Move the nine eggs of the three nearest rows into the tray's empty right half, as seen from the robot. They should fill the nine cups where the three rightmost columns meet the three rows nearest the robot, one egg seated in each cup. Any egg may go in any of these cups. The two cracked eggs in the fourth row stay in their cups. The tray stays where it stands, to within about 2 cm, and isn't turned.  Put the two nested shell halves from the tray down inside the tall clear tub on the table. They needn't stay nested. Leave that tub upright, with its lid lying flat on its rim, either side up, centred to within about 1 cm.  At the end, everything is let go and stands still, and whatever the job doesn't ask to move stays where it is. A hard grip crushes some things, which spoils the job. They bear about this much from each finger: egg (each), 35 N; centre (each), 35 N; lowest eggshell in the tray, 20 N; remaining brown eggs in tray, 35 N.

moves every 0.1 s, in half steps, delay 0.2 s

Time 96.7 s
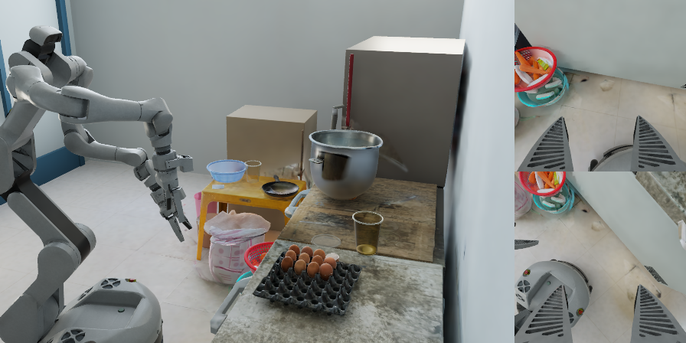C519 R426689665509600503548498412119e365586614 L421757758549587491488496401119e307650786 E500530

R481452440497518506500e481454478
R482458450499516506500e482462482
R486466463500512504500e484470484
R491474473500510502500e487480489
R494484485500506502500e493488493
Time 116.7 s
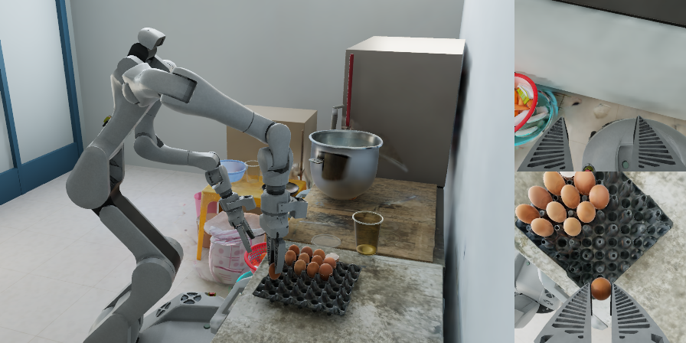C519 R515693579500600500539500408033e449567568 L494757734540591493492496400119e388646759 E500530

R498528498
R498522500
R498522500
R500526502
R500520502
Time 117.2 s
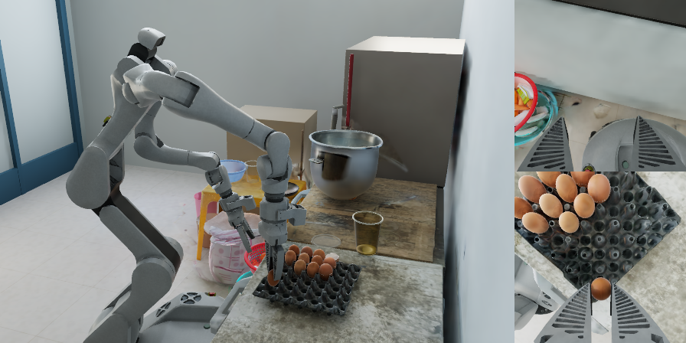C519 R514698579500600500539500408033e450569568 L494757734540591493492496400119e388646759 E500530

R502518504
R502520504
R502514504
R502508504
R504508506
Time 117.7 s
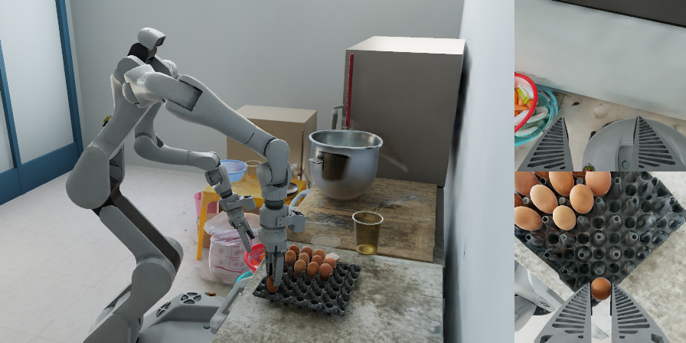C519 R514703579500600500539500408033e451571568 L494757734540591493492496400119e388646759 E500530

R504506506
R504504504
R504502504500500500514
R504502504500500500514
R502500504500500500509
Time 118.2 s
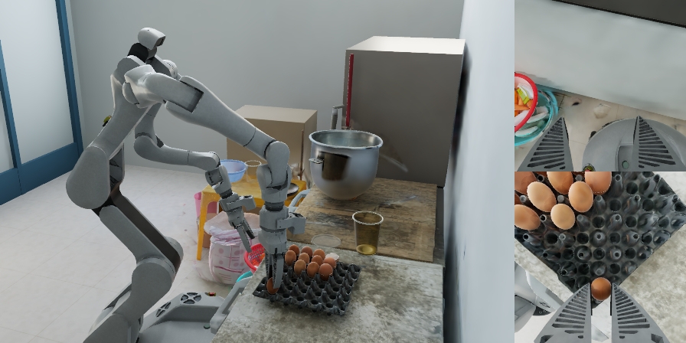C519 R514704579500600500539500408035e451572569 L494757734540591493492496400119e388646759 E500530

R502500506
hold
hold
hold
hold
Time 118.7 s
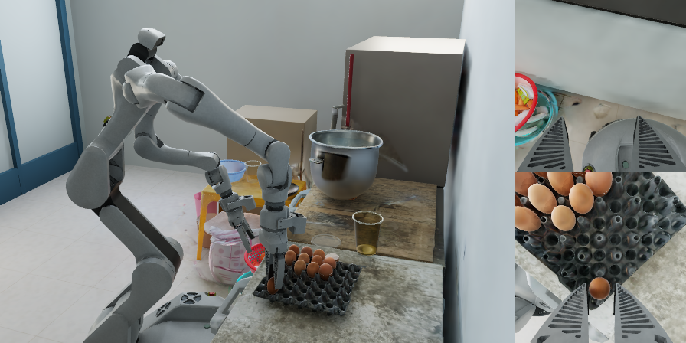C519 R514704579500600500539500408045e452572569 L494757734540591493492496400119e388646759 E500530

hold
R498490500
R498480500
R502458498
R504442498
R502460498
R500486496
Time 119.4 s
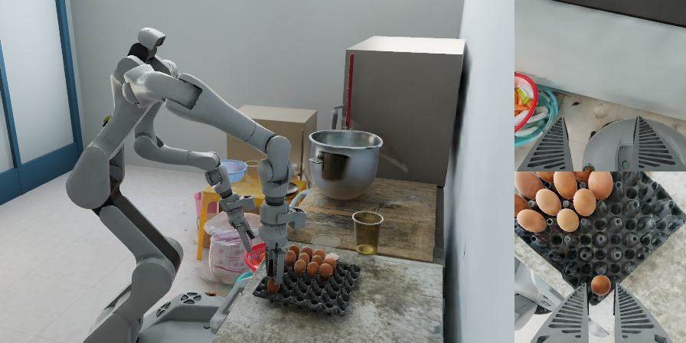C519 R514699580500600500540500408045e451570569 L494757734540591493492496400119e388646759 E500530

R496498496
R496500496
R496500496
R498500496
hold
hold
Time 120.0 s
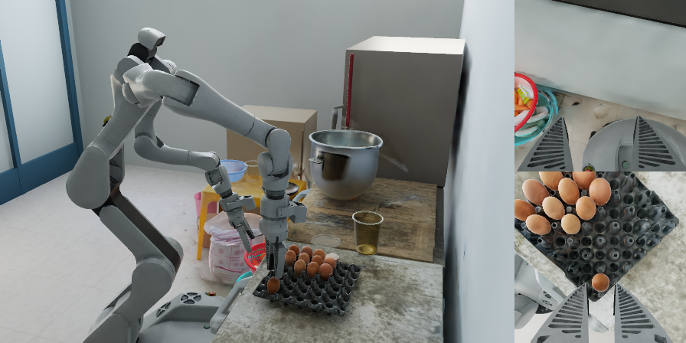C519 R514696580500600500539500408045e450568568 L494757734540591493492496400119e388646759 E500530

hold
R510498503e508498505
R535496520498500500500e538496522
R564496556e571496543
R584500590e591502566
R584508614e594510578
R566514618e577516575
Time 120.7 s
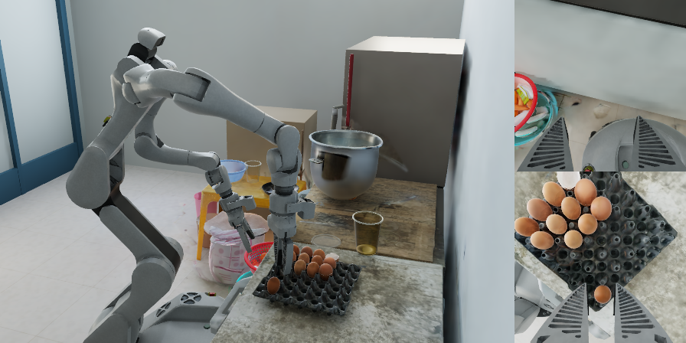C519 R523694586500600500538500408045e458567573 L495757734540591493492496400119e388646759 E500530

R538514588500496500500e550516553
R511510541e520508523
R501506514
R503504508
R503502508
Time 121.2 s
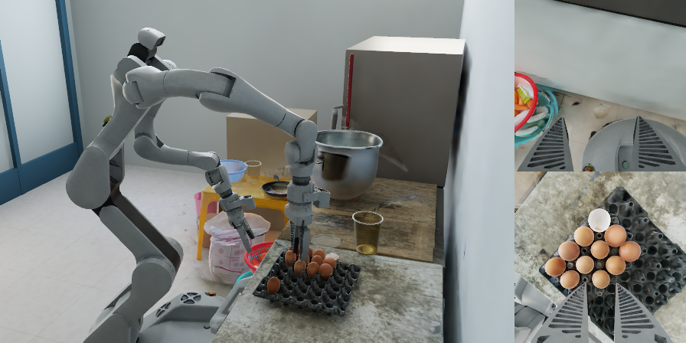C519 R535695605500600499540499408045e472569586 L494757735540591493493496400119e388646758 E500530

R503502508
R502502506
R502502504
hold
hold
hold
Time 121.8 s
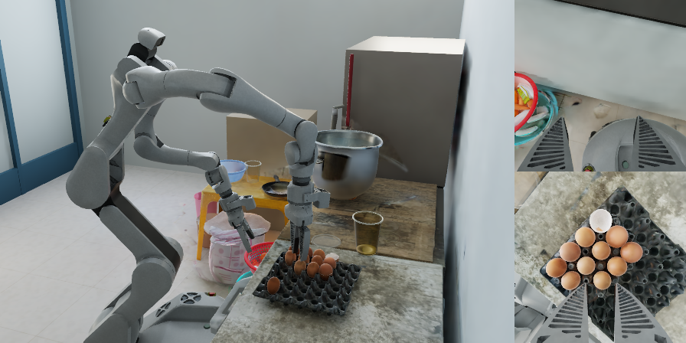C519 R535696606500600500540499408045e472570586 L494757735540591493493496400119e388646758 E500530

hold
R502512498
R504524496
R502530496
R500522496
R498522498
R498526498
R498518496
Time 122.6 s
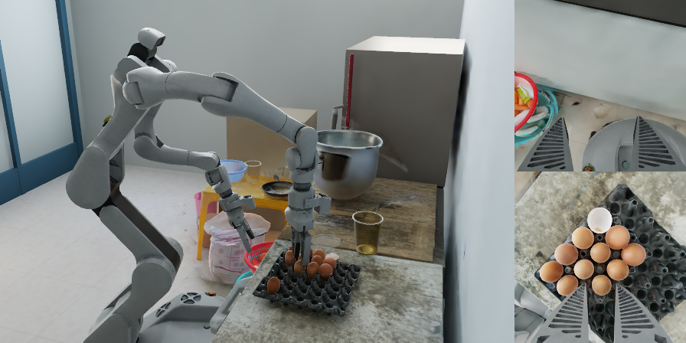C519 R536701606500600500540500408045e473573587 L494757735540591493493496400119e388646758 E500530

R498510496
R500508496
R498506498500500502495
R498504498500500502495
R498502496500500500494
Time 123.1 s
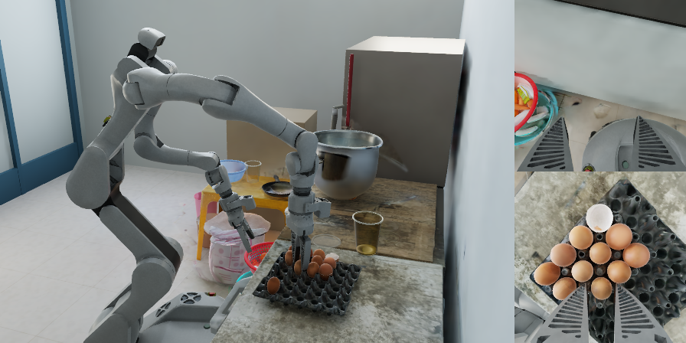C519 R536704606500600500540500408045e473575588 L494757735540591493493496400119e388646758 E500530

R496500494500498500494
R496500494500498500494
R498500496500500500494
R500500498500500500494
R500498498
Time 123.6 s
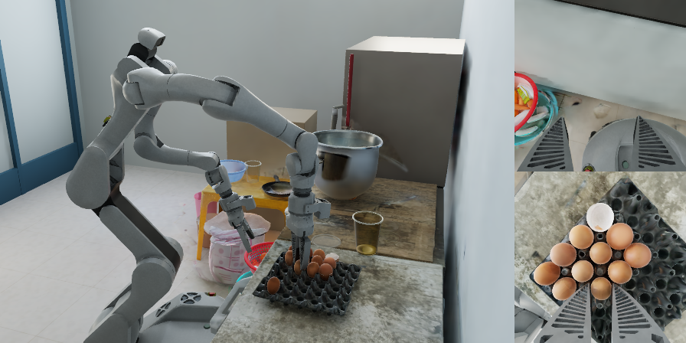C519 R536704606500600500540500408034e473575588 L494757735540591493493496400119e388646758 E500530

hold
hold
R498500498500500500507
hold
hold
hold
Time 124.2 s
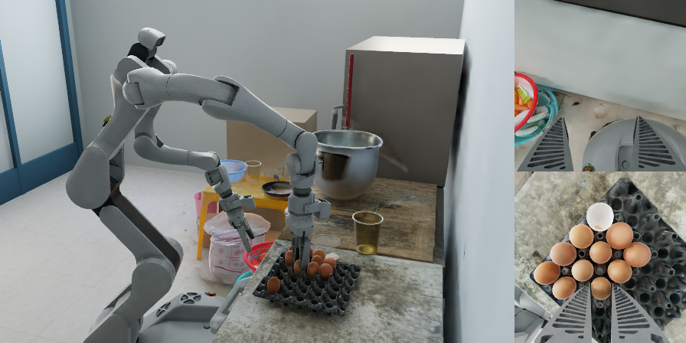C519 R535704606500600501540501408033e473574588 L494757735540591493493496400119e388646758 E500530

R502488498
R502476498
R498438500
R496406500
R502432498
R504474500
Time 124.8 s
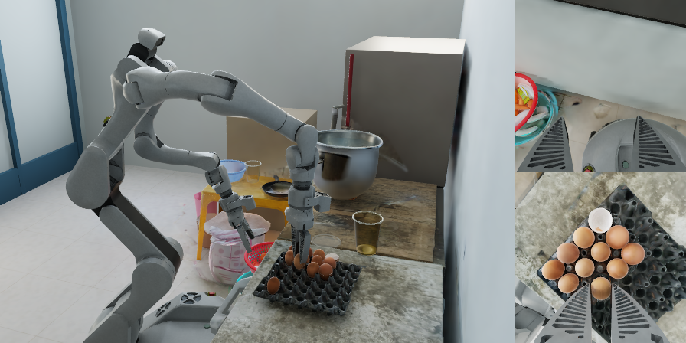C519 R535696606500600501540500408033e473571587 L494757735540591493493496400119e388646758 E500530

R498496502
R496500502
R496498502
R496498502
hold
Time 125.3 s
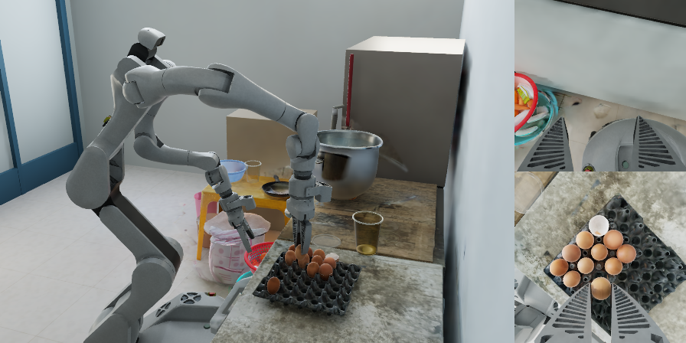C519 R536690605501600500540500408033e472567586 L494757735541591493493496400119e388646758 E500530

hold
hold
R499500480e496498494
R491500428498502498500e476494473
R474502371e451490449
R455502357e434490440
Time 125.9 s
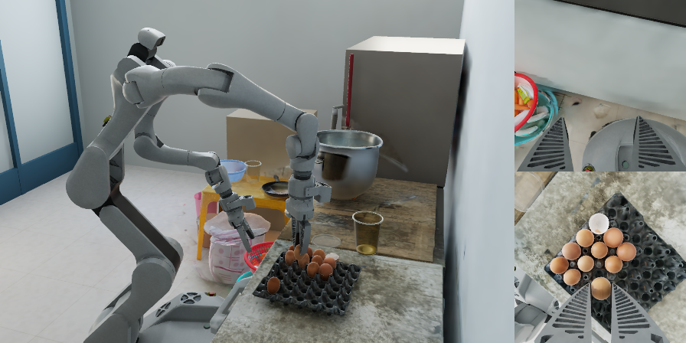C519 R535690602500600500540500408033e470566584 L494757735541591493493496400119e388646758 E500530

R446502377e434492446
R459502426504502500500e454496465
R486500473e481500487
R502500494
R502500496
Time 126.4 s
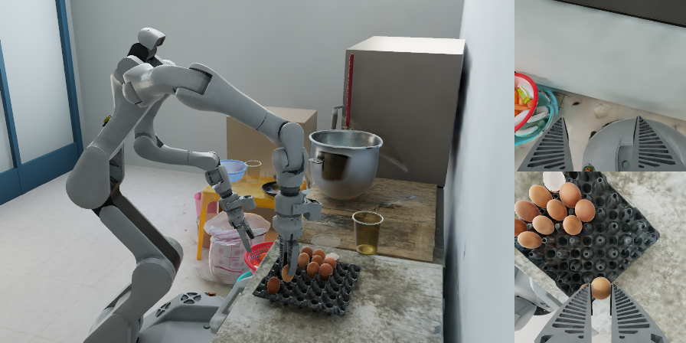C519 R524691575500600500539500408033e458564573 L494757735540591493493496400119e388646758 E500530

R502500496
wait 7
R502512500
R502524500
R498522504
R498524504
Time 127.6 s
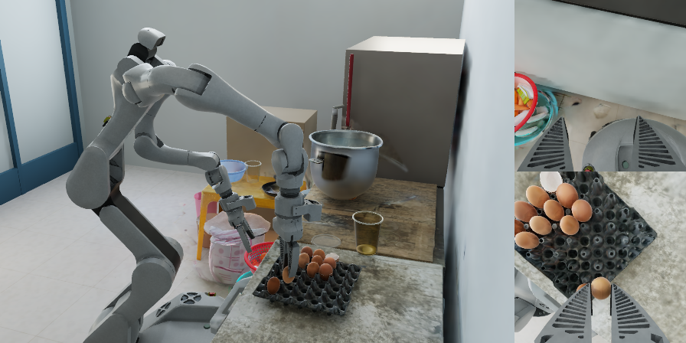C519 R525692574500600500539500408033e457565573 L494757734540591493492496400119e388646759 E500530

R502528506
R500522506
R501522508
R501526508
R501520508
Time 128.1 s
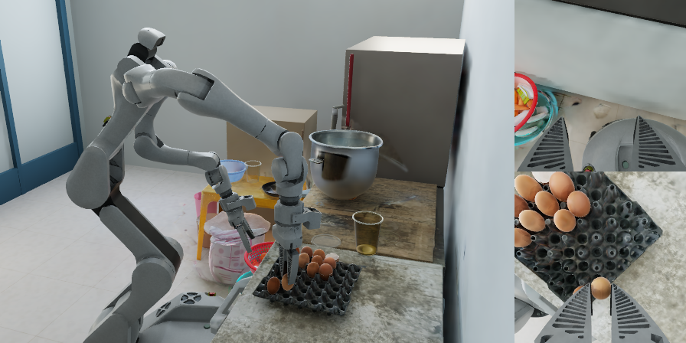C519 R524698573500600500539500408033e458568573 L494757734540591493492496400119e388646759 E500530

R500518506
R503522508
R499516508
R499510508
R500508506
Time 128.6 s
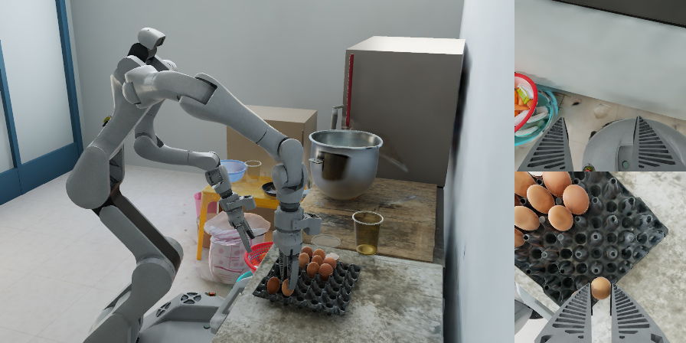C519 R524702573500600500539500408033e459570574 L494757734540591493492496400119e388646759 E500530

R501508508
R503506508
R500506506500500500515
R500504506500500500515
R498502506500500500509
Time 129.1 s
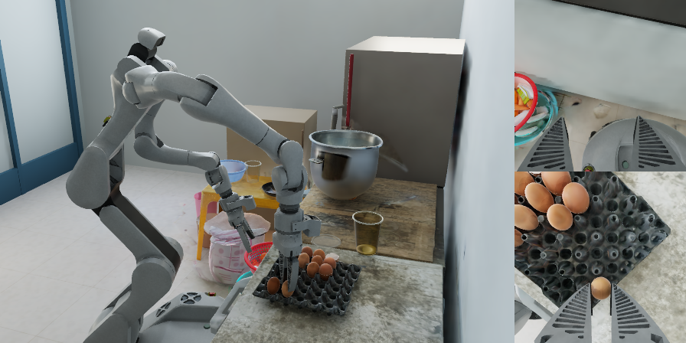C519 R524704573500600500539500408035e460571574 L494757734540591493492496400119e388646759 E500530

R499502508
R499502508
R500502504
hold
hold
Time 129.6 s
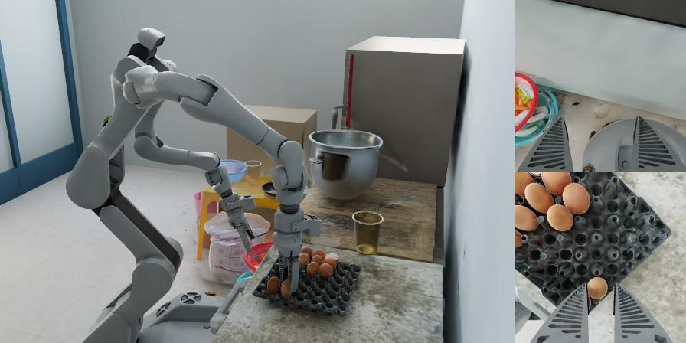C519 R525704574500600500539499408045e460571574 L494757734540591493492496400119e388646759 E500530

R500490500
R500480500
R502458500
R500442498
R500460494
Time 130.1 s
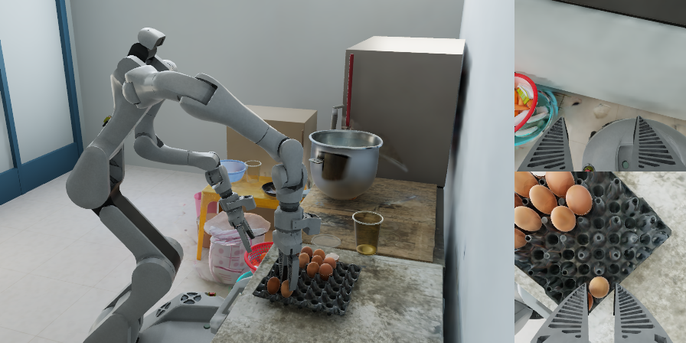C519 R524701575500600500539500408045e460570574 L494757734540591493492496400119e388646759 E500530

R501484492
R497498492
R495498492
R495498492
R498498496
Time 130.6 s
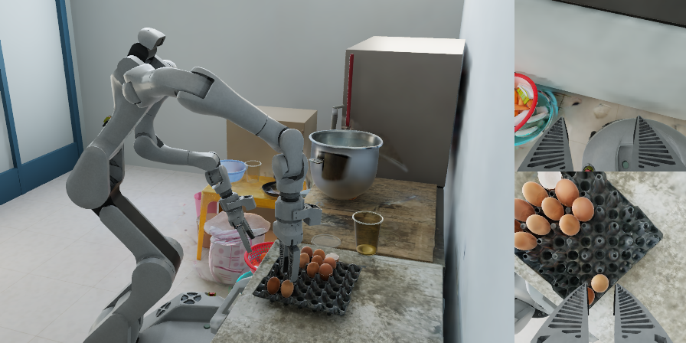C519 R525695575501600500539500408045e458567573 L494757734540591493492496400119e388646759 E500530

hold
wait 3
R515498507e515502511
R548496531496500500500e549506539
R585498576e583518573
R601504623e597532598
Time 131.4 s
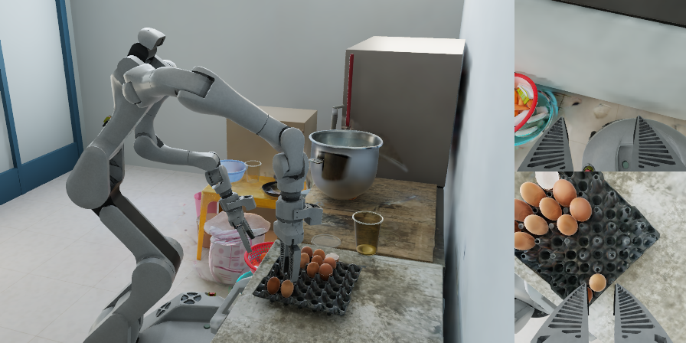C519 R527695575500600499538499408045e461567575 L495757734540591493492496400119e388646759 E500530

R582514645502496502500e583538600
R546520615504496502500e553532574
R516514559e522518535
R503506518
R500504506
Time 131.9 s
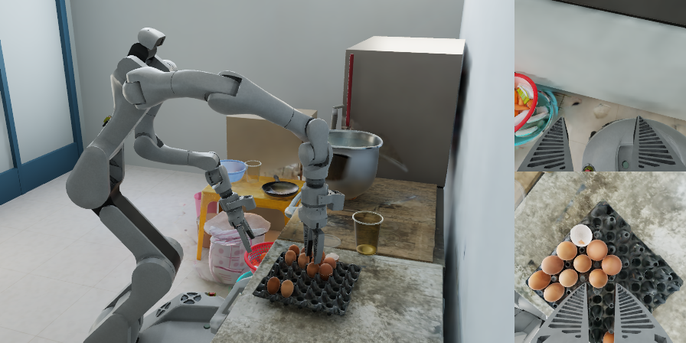C519 R545695600501600500539500408045e477572593 L494757734540591493493496400119e388646758 E500530

R500504506
R502502506
R502502506
R500500504
hold
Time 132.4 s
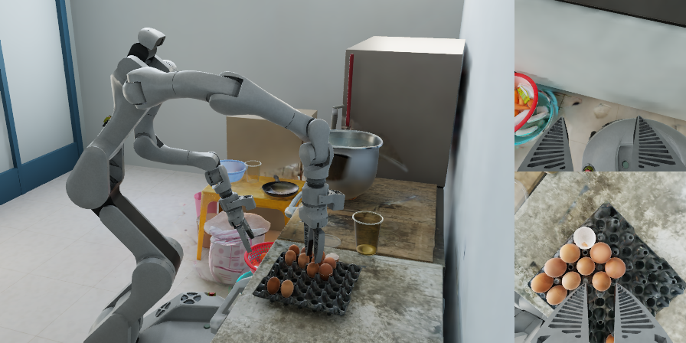C519 R546696602500600500540500408045e478573594 L494757735541591493493496400119e388646758 E500530

hold
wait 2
R502512498
R502524496
R502530494
R502522494
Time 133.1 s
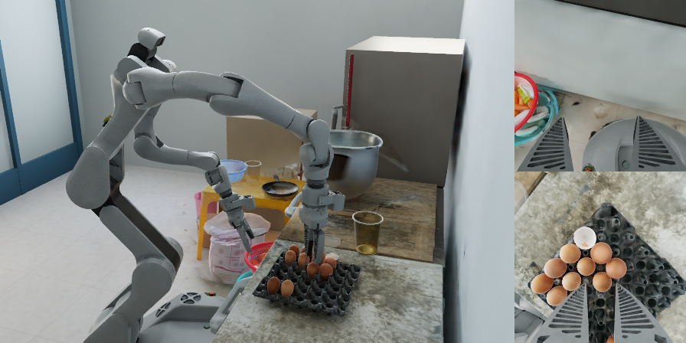C519 R545697602500600500539500408045e478574594 L494757735541591493493496400119e388646758 E500530

R500524496
R500530498
R500522498
R502512498
R502508496
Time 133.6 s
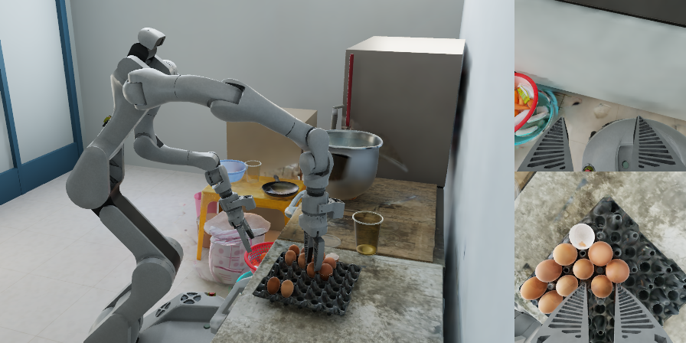C519 R545703602500600501539501408045e478578595 L494757735541591493493496400119e388646758 E500530

R502506498498498500495
R502504498498498500495
R500502498500498500494
R500502496500500500494
R500502496500500500494
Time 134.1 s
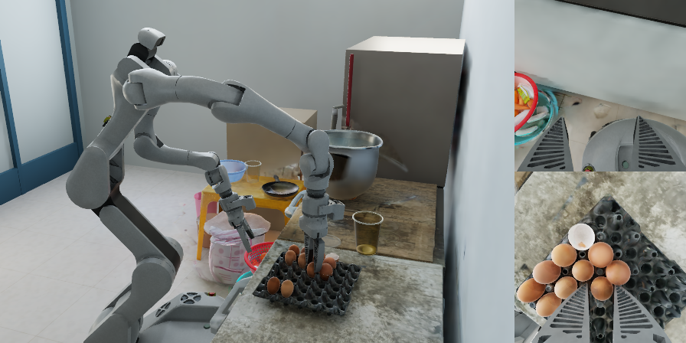C519 R546704602500600500540500408040e479579596 L494757735541591493493496400119e388646758 E500530

R500502496500500500494
R498502498500500500494
R498502498500500500495
R498502498500500500495
R498502498500500500507
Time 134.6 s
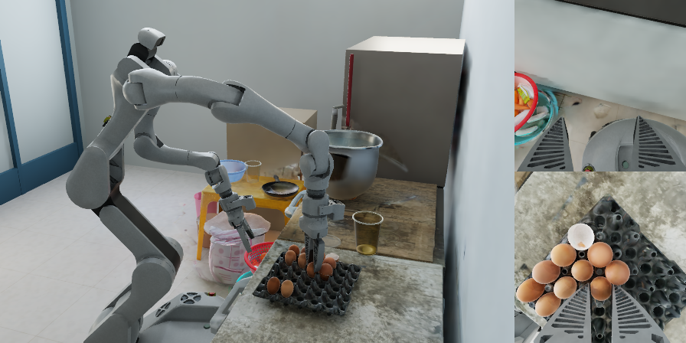C519 R546704602500600500540500408035e479579596 L494757735541591493493496400119e388646758 E500530

hold
hold
hold
R498488498
R498476498
R500436498
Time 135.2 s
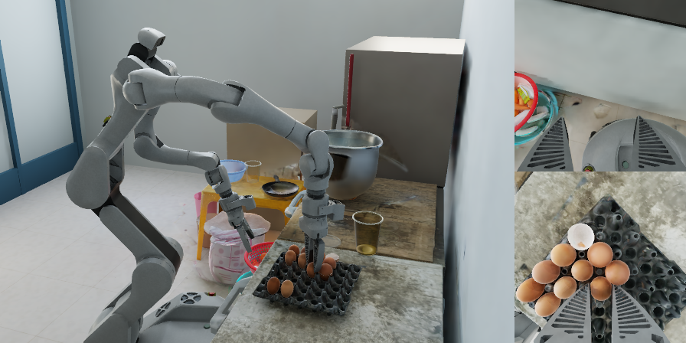C519 R546704602501600500540500408035e478578596 L494757735541591493493496400119e388646758 E500530

R504402496
R506428496
R504472496
R500494496
R500496496
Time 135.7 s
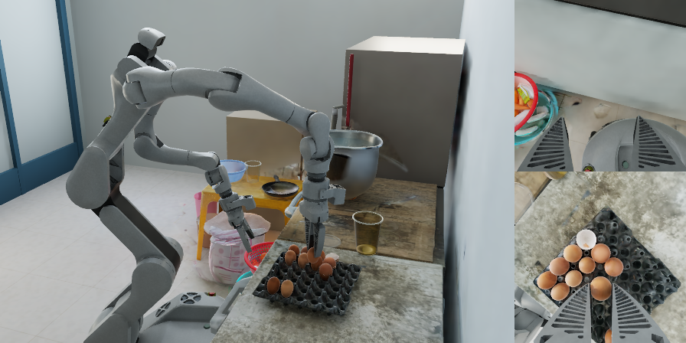C519 R546691602500600500540500408035e478570593 L494757735541591493493496400119e388646758 E500530

R500496498
R500496498
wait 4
R495500454e489498485
R469500364498502498500e458490441
R440502307e428486410
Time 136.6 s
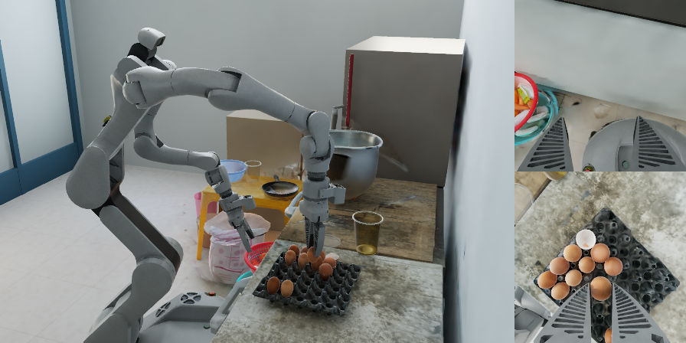C519 R545690600500600500540500408035e476569592 L494757735541591493493496400119e388646758 E500530

R435504352502502500500e433490426
R470500442e468498468
R500498494
R506498504
R506498504
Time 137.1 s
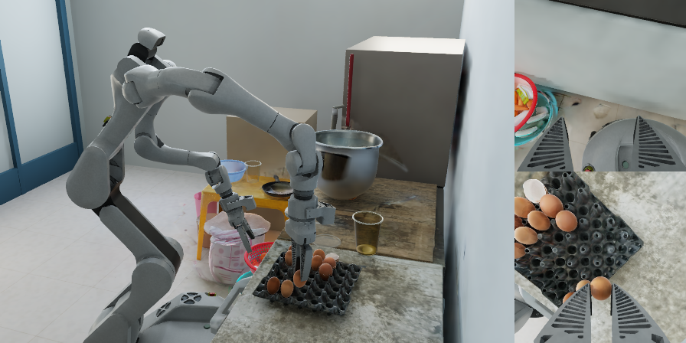C519 R533691569499600499538500408035e465567578 L495757734540591493492496400119e388646759 E500530

R506498504
R508498503
R506498502
R504500502
hold
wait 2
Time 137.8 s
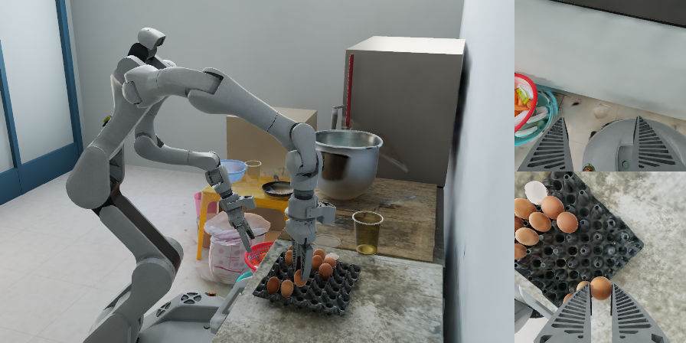C519 R533691569500600500539500408035e465568579 L495757734540591493492496400119e388646759 E500530

hold
R502512504
R506522506
R502522506
R498526506
R498530502
R496522500
R496522502
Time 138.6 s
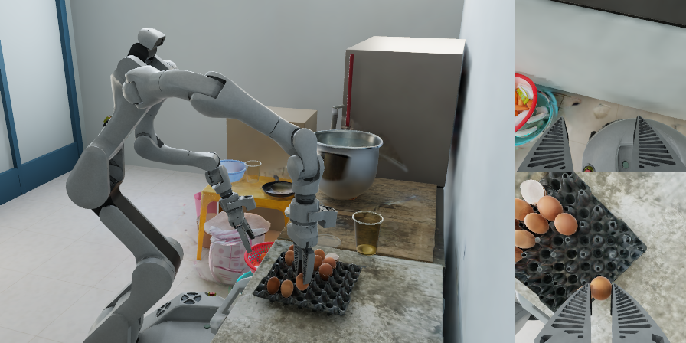C519 R535696570500600500539499408035e466570580 L495757734540591493492496400119e388646759 E500530

R498526502
R498522502
R498520502
R498522502
R496516502
